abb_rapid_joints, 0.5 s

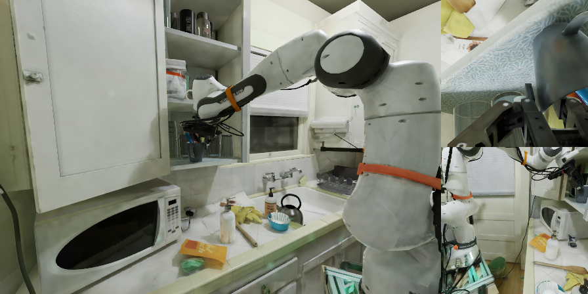R joints -47 4 28 -102 -31 130 72, 629 -304 442, 29 -50 -82, 95 27 17, 26. Camera 207 454 516, 39 -91 -9, -92 -39 -1
MoveAbsJ [-47.0,4.0,27.8,-101.6,-31.0,129.9,72.2], vmax, fine, tool0;
g_MoveTo 25.9;

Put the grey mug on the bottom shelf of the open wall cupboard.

MoveAbsJ [-47.2,-1.1,28.4,-102.3,-27.5,127.4,70.4], vmax, fine, tool0;
g_MoveTo 37.8;
